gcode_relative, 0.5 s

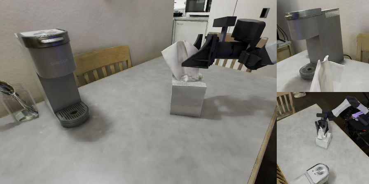R 610 -24 181, 74 67 4, 67 -73 -15, 65. Camera 373 424 360, 62 -59 -52, -70 -71 -4

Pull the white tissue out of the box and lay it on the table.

G91 G1 X-0.2 Y-0.2 Z-0.5 A0.2 B-0.1 C-0.3 S52.6
